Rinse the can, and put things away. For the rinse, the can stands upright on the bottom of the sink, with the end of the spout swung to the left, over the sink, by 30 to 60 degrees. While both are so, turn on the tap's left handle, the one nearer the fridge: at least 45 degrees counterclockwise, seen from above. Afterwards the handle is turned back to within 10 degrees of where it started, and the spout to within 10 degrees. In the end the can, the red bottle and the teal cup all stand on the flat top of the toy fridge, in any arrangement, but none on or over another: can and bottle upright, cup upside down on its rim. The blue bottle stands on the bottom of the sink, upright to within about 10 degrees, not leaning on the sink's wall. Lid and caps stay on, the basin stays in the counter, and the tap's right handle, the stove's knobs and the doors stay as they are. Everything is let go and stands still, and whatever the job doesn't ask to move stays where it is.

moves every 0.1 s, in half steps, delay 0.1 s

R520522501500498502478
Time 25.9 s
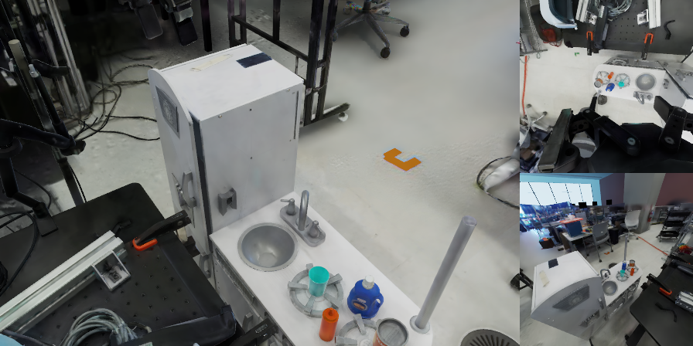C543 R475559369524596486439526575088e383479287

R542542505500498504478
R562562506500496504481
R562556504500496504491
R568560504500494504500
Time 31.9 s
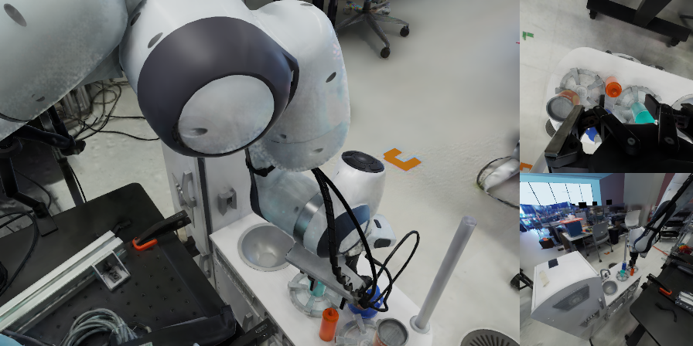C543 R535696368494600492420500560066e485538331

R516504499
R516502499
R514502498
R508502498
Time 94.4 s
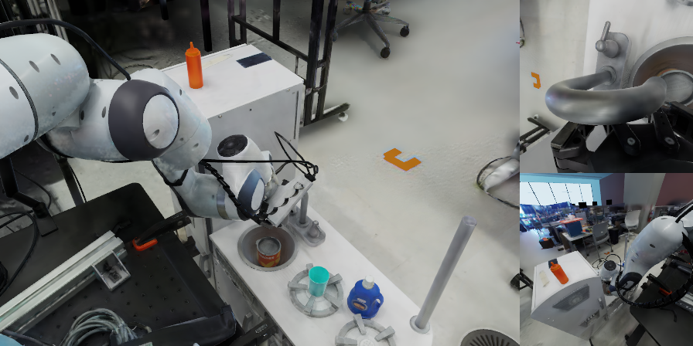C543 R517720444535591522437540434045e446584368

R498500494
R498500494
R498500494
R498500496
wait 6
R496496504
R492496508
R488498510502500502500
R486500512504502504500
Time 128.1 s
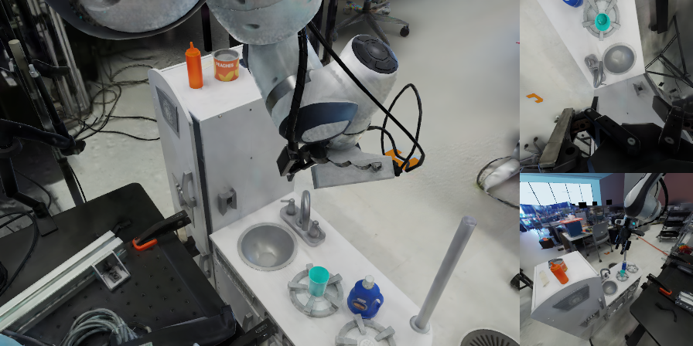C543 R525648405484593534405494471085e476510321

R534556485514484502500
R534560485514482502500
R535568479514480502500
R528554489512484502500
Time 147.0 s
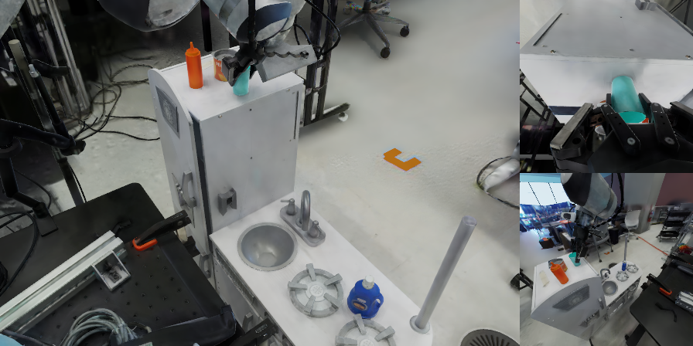C543 R487628472467586539423500436047e466519349

hold
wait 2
R500500500500500500527
R500500500500500500527
R500500500500500500527
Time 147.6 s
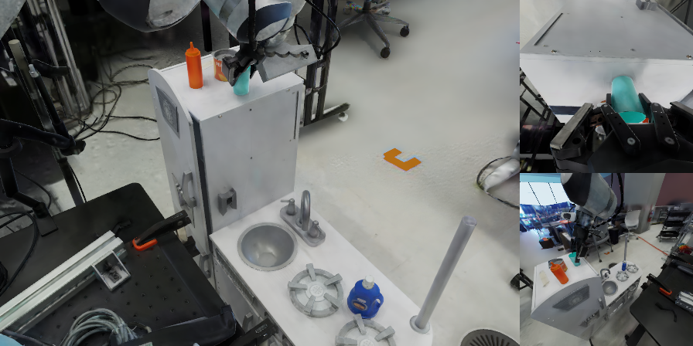C543 R488628472467586540423500436050e466519349

R498498498500500500520
R500494500500500500511
R500490500
R500490500
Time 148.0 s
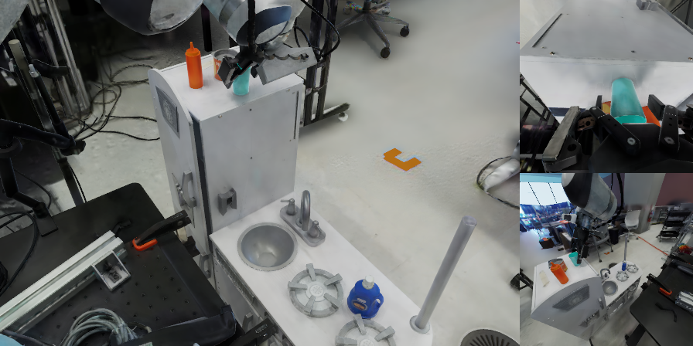C543 R487629472467586540423500436074e466520349

R500490498
R498492498
R496494498
R496494496
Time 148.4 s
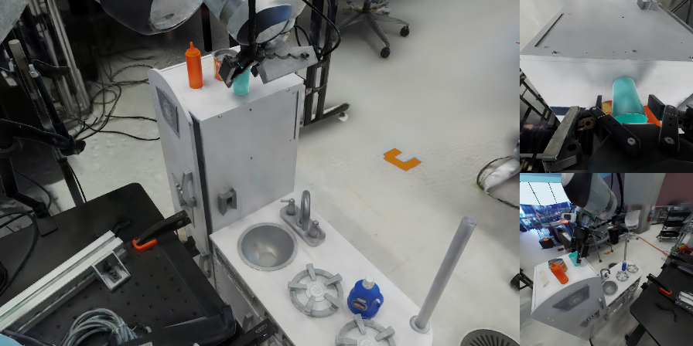C543 R488629472468586540423501436074e466519349

R496496496
R496496496
R494498496510500512500
R494500496525500523500
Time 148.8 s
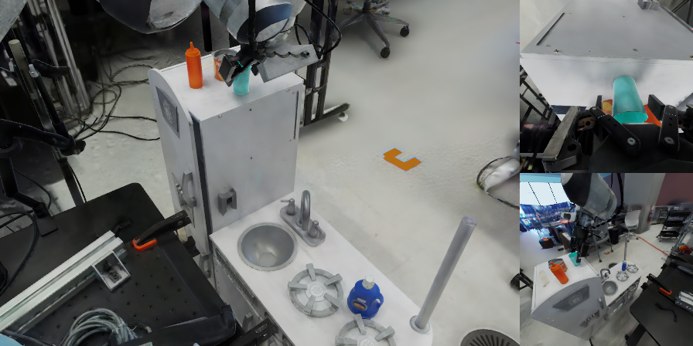C543 R488628472468586540423501436074e467520348

R494500498537500533500
R500506498545500539500
R504510502549502540500
R502508510551504540500
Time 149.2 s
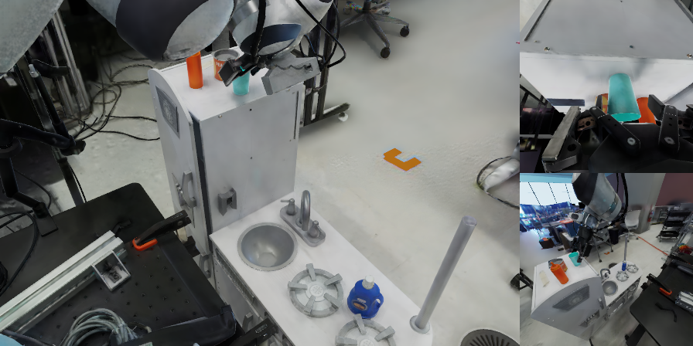C543 R487627471456574550424500434074e473523342

R499504516551506540500
R499500518551506542500
R499496518551506542500
R503492518553504544500
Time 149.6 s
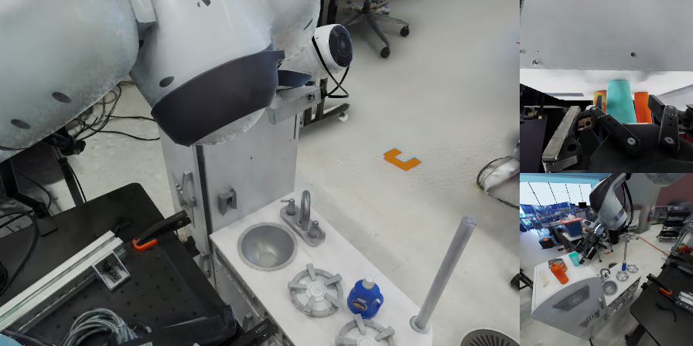C543 R486629470445553564424500435074e483536333

R511488520553504544500
R517486519555506544500
R521486519555508544500
R523488519555508544500
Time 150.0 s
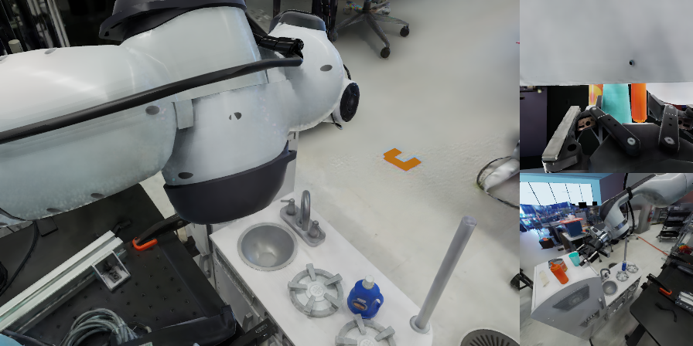C543 R484628470436527572425500434074e488551327

R525490517541508535500
R527492515529508523500e490568508
R526492513517508515500e492536510
R522486513510506508500
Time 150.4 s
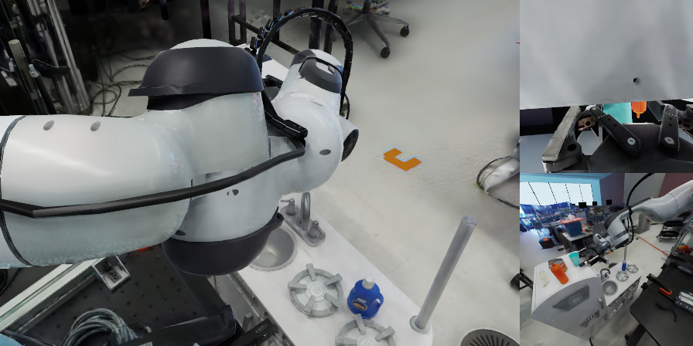C543 R484629471435505576424500435074e488565325

R520488511506504504500
R516490509506504504500
R512494508504504502500
R508500504
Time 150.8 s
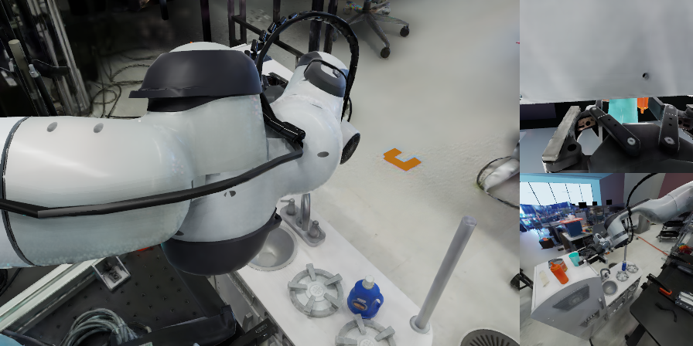C543 R486626473436501577423501436074e487566326

R504504500
R500506498
R498506498
R498506498
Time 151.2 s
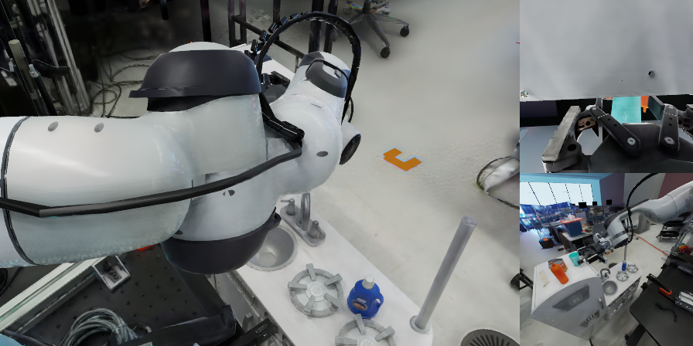C543 R487626473437501578422501437074e487566326

R500504498
hold
hold
hold
R500500498500498500460
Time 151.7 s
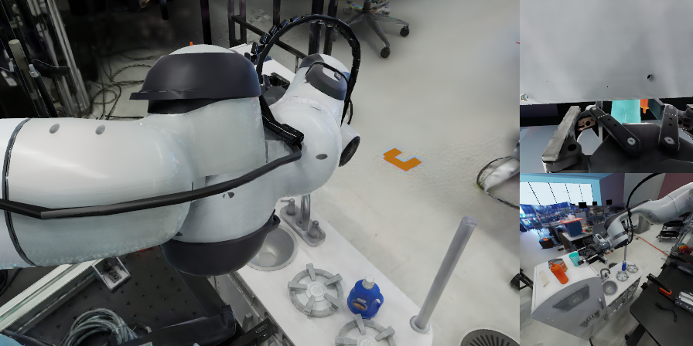C543 R487627473437500578422501437074e487567326

R498500498500498500460
R500500498500498500460
R498502498500500500460
R498502500498500500460
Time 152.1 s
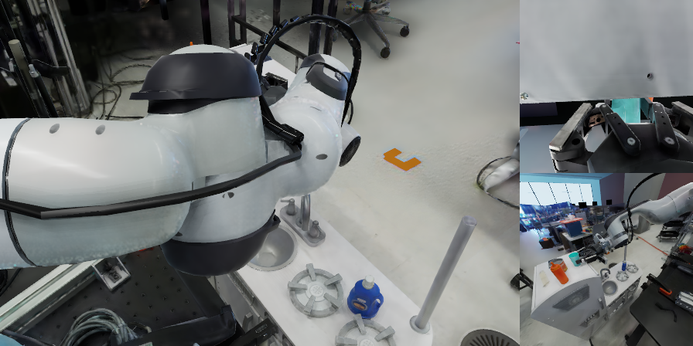C543 R487627473437500577423501437047e487567326

R498502500498500500460
R498502500498500500460
R498502500498500500460
hold
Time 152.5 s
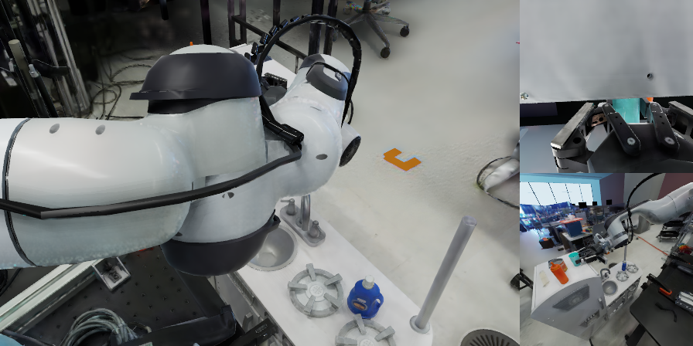C543 R487627473437500577423501437044e487566326

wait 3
R498470500488500512490
R500440500477500527490
R500410500469500537490
R500388496463498539490
R498410494442498564490e506400494
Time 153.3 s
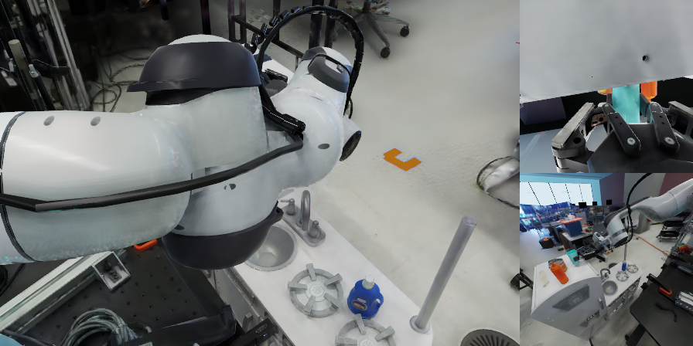C543 R487621474437499578424485437044e487563326

R498440488421498589490e502410502
R493474484405498607490
R491492484400496617490
R492496486398496621490
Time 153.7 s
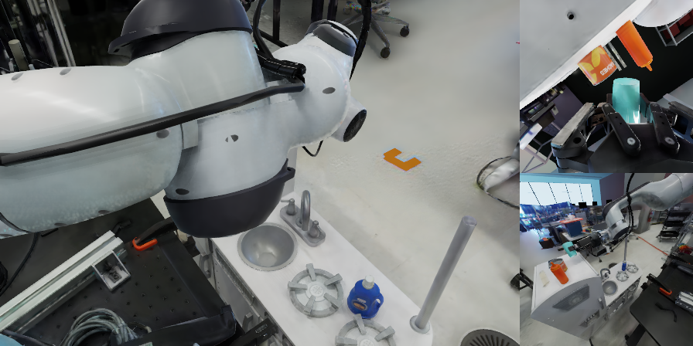C543 R488612474438499578443433453044e488553327

R492496490396496624490
R494492492396496624490
R494490494394496626490
R496488496398496621490
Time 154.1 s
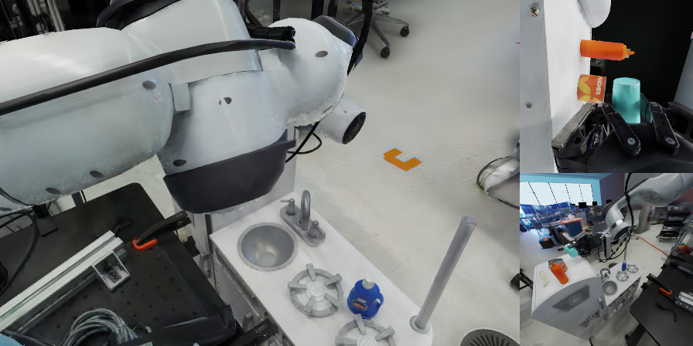C543 R487613473438499578507400505044e486548330

R496488496425496591490
R498490498423496593490
R498492498415498601490
R498494498404498617490
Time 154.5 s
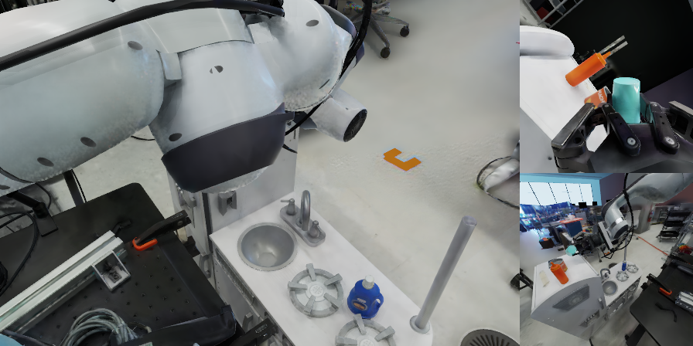C543 R487613473437500578547420538044e485545333

R496510498421498597490
R494526498440498574490
R494536498456498553490
R494538500467498541490
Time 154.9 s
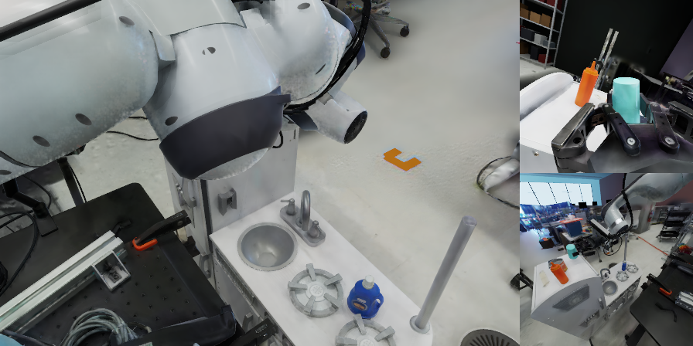C543 R487615472437501578573466560044e484544335

R496534502477498535490
R498522504485498527490
R498520506489500522490
R498520506491500520490
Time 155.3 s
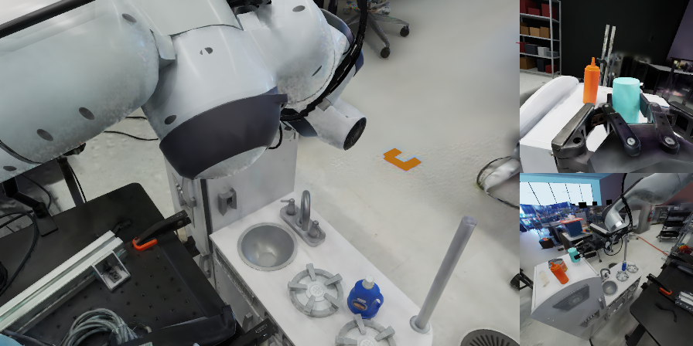C543 R487620472437503577576484563044e483546337

R498520506491500520490
R496522504491500522490
R496524504491500522490
R498520504491500520490
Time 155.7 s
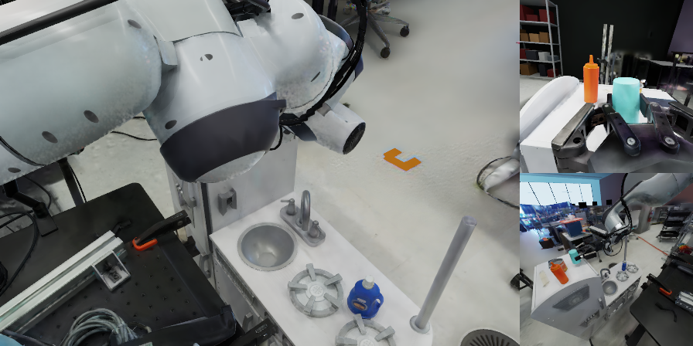C543 R487623472437503577577492563044e483547337

R498514506495500516490
R498508506496500512490
R496504506498498510490
R496502504498498510490
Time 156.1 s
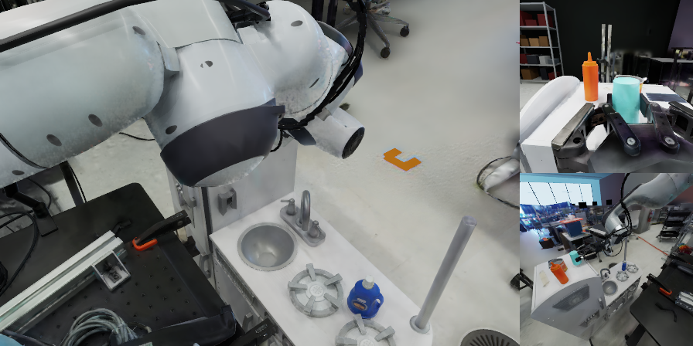C543 R487624472437502577577496563044e483549338

R496504504500498508490
R496506502500500506490
R498506502
hold
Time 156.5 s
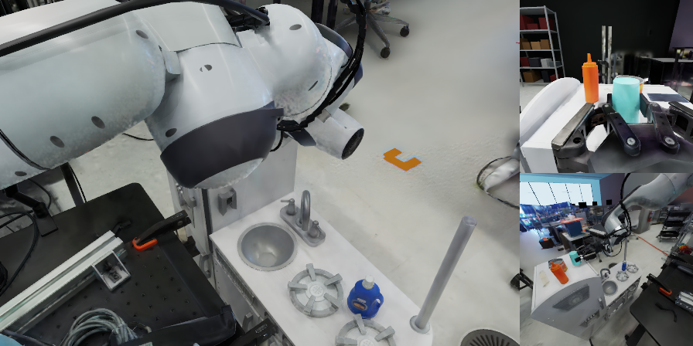C543 R486625472436501577577499564044e483550338

hold
R502494502
R500494502
R500496500
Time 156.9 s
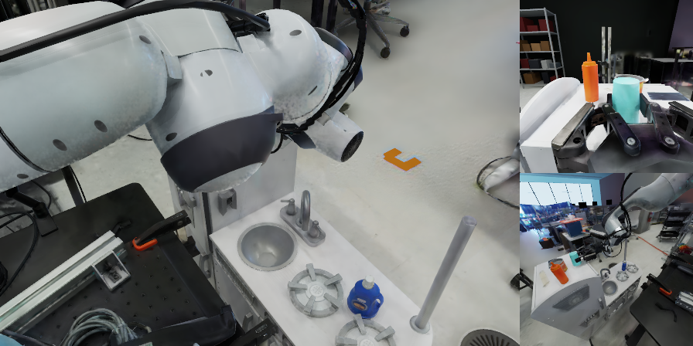C543 R487625472436500577577499564044e483551339

R498496500
hold
R498502498
R498508498
R498514498
R498520498
R498526498
R498528498
R500524498
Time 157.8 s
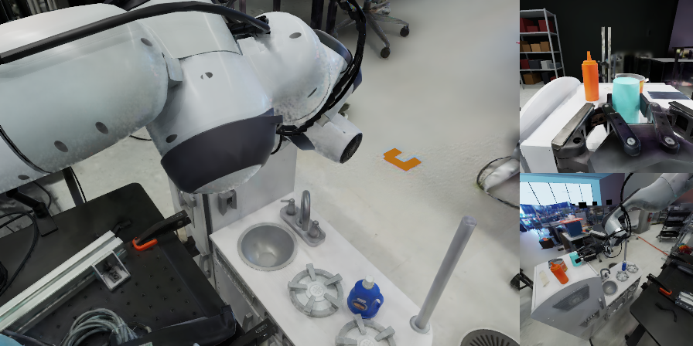C543 R486626472437500577577500563044e483552339

R500518498
R502514498
R502514498
R502514498
R500514498
R500514498
R500514498
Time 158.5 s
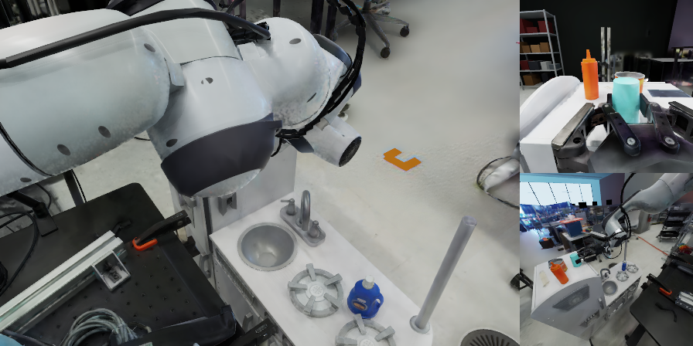C543 R486627472437499577577500563044e483553339

R500514498
R500512498
R500512498
R500512498
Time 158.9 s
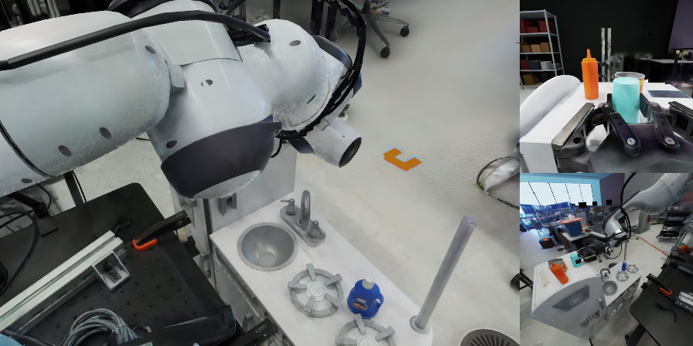C543 R486627472437499577577499563044e483554339

R500512498
R500512498498500498530
R500512498498500498530
R500512498498500498530
R500506500498500498522
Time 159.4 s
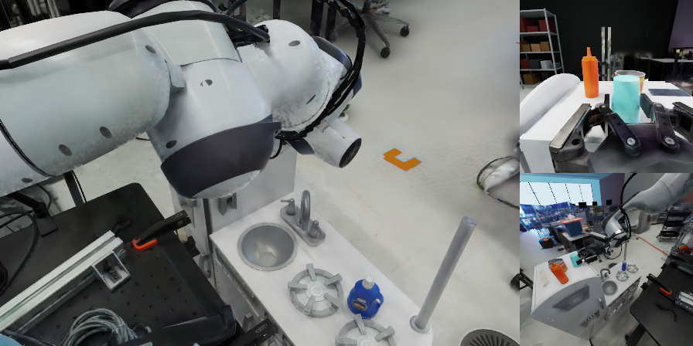C543 R486630472437500577577500563061e482554339

R500496502500500500512
R500492502
R500490502
R498492502
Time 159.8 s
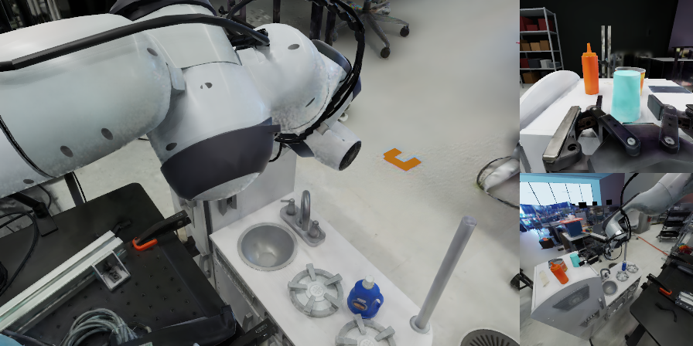C543 R487630472437500577577499563073e482555339

R498492502
R498492500
R500494500
hold
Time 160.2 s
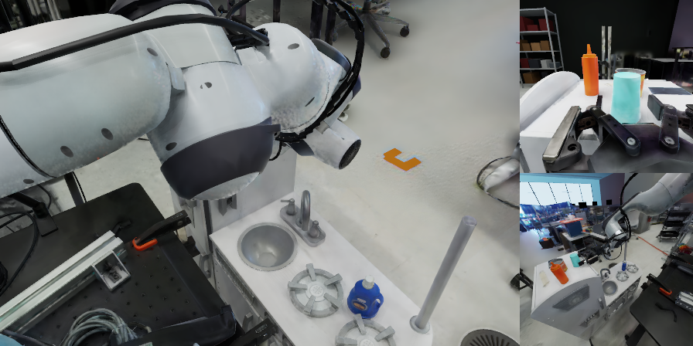C543 R486629472436499577577499564073e482555339

hold
R513492482486500490500
R525484467473500479500
R532474453463498471500
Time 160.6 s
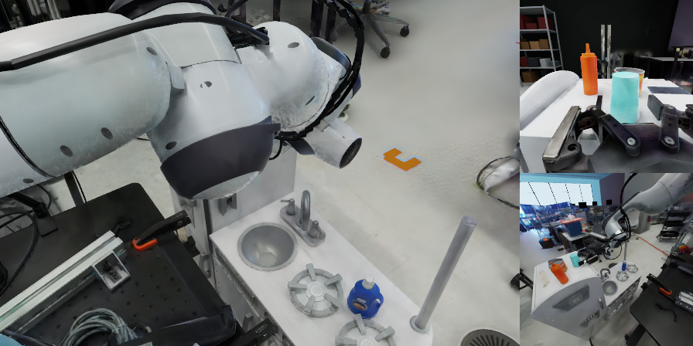C543 R488630472437502578578498563073e482553339

R532466439455498467500
R537468423453496466500
R539474413451496464500
R545488404459494467500
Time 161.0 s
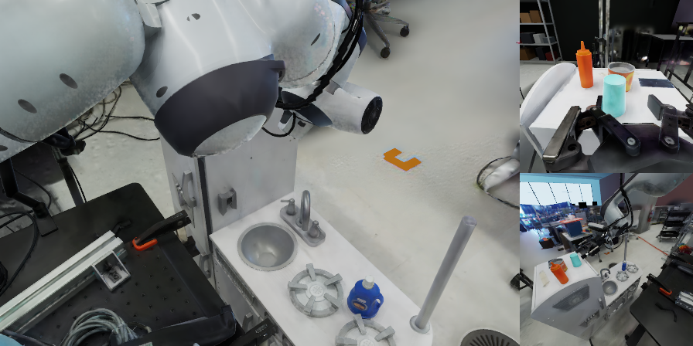C543 R495625468439525575577497563073e482538337

R549500402465494471500
R551510404471492475500
R534516427477494485500
R532520431479494485500
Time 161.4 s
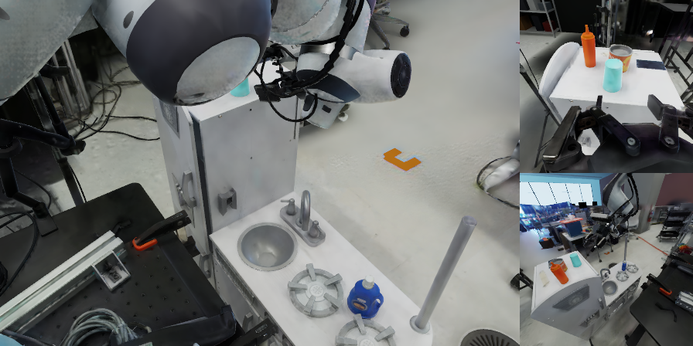C543 R505623456443546568575495566073e479526335

R532524429481492485500
R539526421479490483500
R526518437484492489500
R526518437482492489500
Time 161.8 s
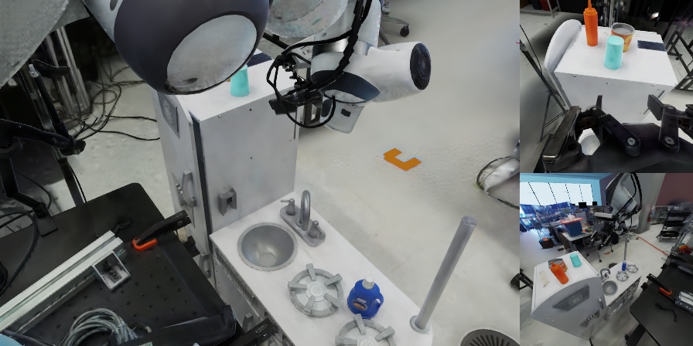C543 R513626447447556563573493568073e478523333

R528522433482490487500
R536528425479488485500
R524520439484490489500
R526522439484490489500
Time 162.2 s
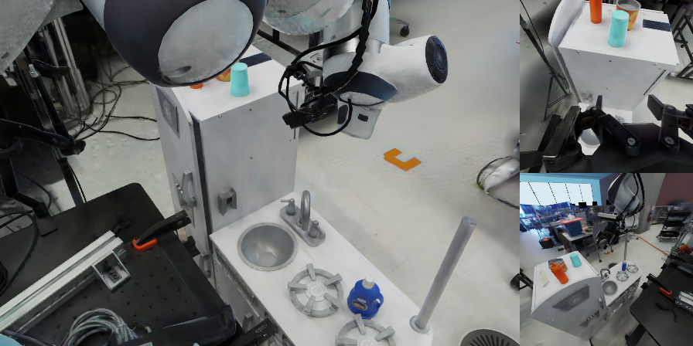C543 R520630438450566557570492571073e478522333

R530526437484490487500
R536534429481490485500
R526526445486492488500
R530530445486490486500
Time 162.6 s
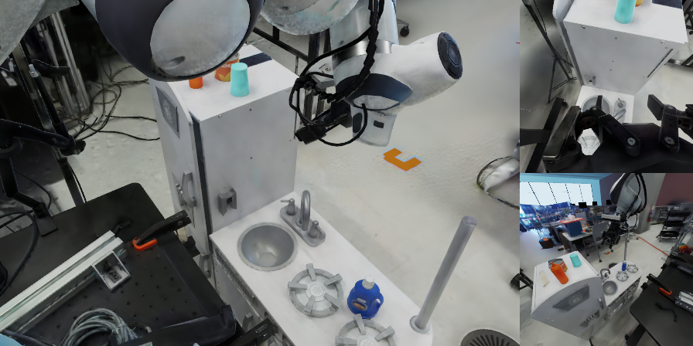C543 R526634429454574550567492573073e478521332

R534536443485490484500
R542544435483488481500
R530534451487490484500
R532536449487490484500
